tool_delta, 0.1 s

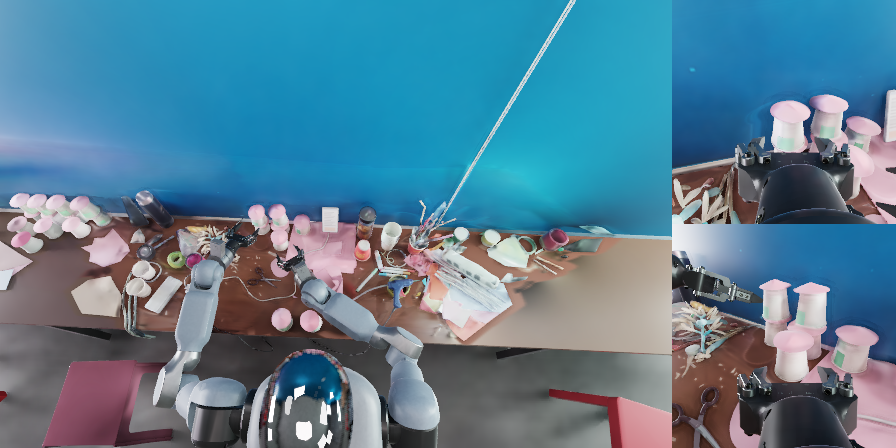R -209 1218 545, -48 43 77, 85 1 53, 76. L -352 1144 619, 28 43 86, 95 0 -31, 77. Camera 1277, 1 88 48, 100 -1 0

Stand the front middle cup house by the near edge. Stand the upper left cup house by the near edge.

R501501501500500500499 L500500500500500500499
